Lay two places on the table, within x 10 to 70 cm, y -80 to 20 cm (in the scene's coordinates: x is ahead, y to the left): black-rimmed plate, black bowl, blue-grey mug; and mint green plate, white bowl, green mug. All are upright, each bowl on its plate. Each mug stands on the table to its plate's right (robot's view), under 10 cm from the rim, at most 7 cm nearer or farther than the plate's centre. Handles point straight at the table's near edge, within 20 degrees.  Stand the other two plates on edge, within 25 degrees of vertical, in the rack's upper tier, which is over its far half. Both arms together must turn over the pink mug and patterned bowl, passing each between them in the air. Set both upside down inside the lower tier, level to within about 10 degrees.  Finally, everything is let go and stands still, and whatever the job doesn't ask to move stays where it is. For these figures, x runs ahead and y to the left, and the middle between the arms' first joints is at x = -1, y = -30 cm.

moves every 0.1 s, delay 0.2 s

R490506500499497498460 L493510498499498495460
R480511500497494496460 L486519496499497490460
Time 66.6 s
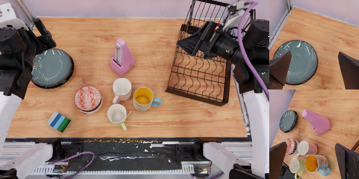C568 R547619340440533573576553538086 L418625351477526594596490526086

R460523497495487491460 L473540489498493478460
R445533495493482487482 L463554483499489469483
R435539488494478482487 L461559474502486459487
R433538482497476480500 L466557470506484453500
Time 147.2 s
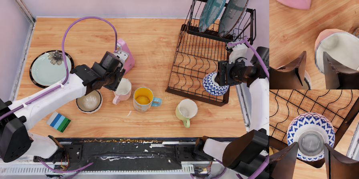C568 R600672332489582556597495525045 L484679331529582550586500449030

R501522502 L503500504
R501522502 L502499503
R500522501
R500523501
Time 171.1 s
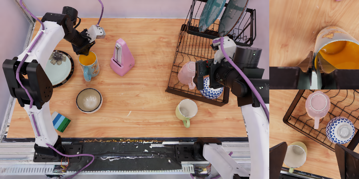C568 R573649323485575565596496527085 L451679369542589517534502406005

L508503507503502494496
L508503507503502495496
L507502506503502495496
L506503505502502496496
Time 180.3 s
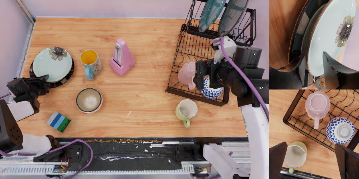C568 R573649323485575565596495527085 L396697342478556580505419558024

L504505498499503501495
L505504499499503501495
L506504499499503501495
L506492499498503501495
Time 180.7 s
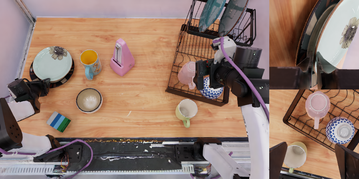C568 R573649323485575565596495527085 L396699341477557579504420560006

L506481499498503501495
L510458495499505501495
L513436493500508501496
L520419488502508501496
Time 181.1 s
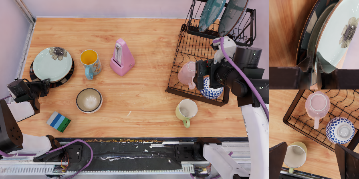C568 R573649323485575565596495527085 L396696340477559578503421561005

L526405488506508500497
L531395488510509499497
L536393486511509498497
L550404483510516497497
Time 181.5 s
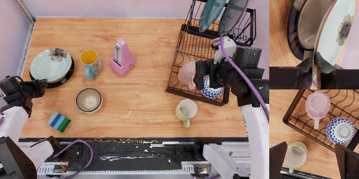C568 R573649323485575565596495527085 L401678332479562576506424564004

L563415479509523496497
L575434479508534496497
L582446479508543496497
L585460482509548497497
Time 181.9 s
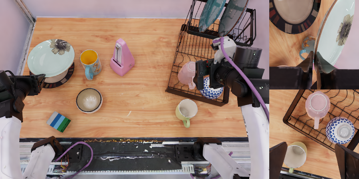C568 R573649323485575565596495527085 L414658326491561579514422561004

L586466483511551498497
L589475484513552497497
L590481484513552496497
L590491485513546494497
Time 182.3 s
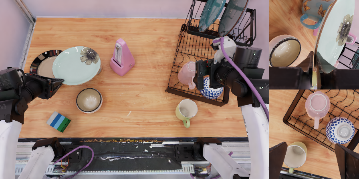C568 R573649323485575565596495527085 L437658321526565572537425554004

L590500486513541493497
L586510487513533491497
L583513491513526489497
L579514498514520487497
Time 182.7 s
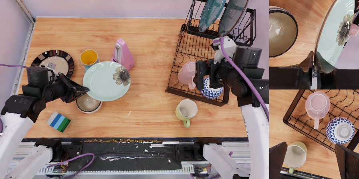C568 R573649323485575565596495527085 L462667314554566552557426535004

L578514504515516485497
L575512508515516484497
L575510509516518482497
L564504512516517481497
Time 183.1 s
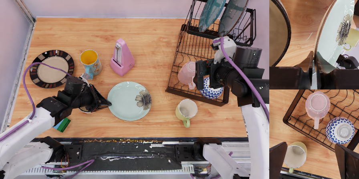C568 R573649323485575565596495527085 L481687307562569537565428524004

L555499515516514480497
L538496513513510481497
L526501507510507485497
L518499502507506488497
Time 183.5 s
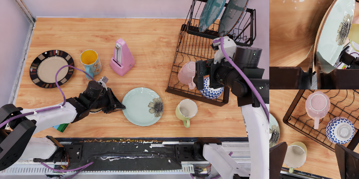C568 R573649323485575565596495527085 L494698310571562534562423512004

L514498499505505491497
L511498497503505493497
L500500500500500500497
hold
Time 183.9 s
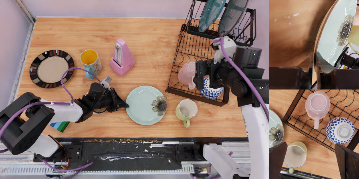C568 R573649323485575565596495527085 L496700311574557536559419507004

L500499498
L500499498
L500499498
L500499498499501500514
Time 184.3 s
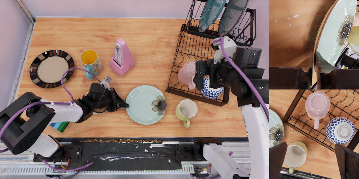C568 R573649323485575565596495527085 L496701312574556537559419506004

L500498498499501500513
L500498498499501500511
L499500497
L496497497498501502500
L492495497497500504500
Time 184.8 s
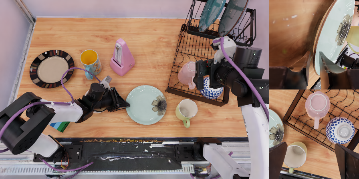C568 R573649323485575565596495527085 L496700312574556537558419506016

L490492498497500505500
L489490500498500505500
L490488501499501505500
L492485502501502504500
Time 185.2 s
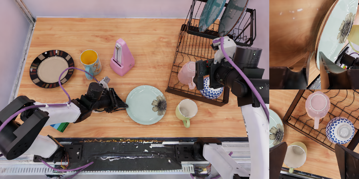C568 R573649323485575565596495527085 L494699310572560535561421510016

L494482501502503503500
L496480501502503502500
L498478500503503501500
L499477501503503500500
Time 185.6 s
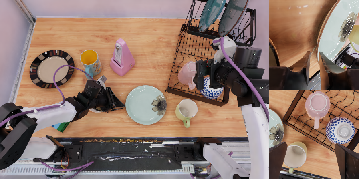C568 R573649323485575565596495527085 L490696310568565534564425513016

L500475501503503499500
L500475502503503499500
L501471502504503499500
L502467502504503499500
